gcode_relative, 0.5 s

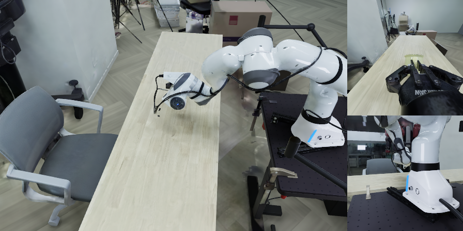R 633 -332 117, 9 -95 -30, -100 -9 -1, 17. Camera 514 967 1008, 8 -75 -66, -99 -11 0

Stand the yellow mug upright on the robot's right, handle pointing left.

G91 G1 X-3.9 Y36.5 Z-19.4 A0.0 B0.0 C0.0 S0.1
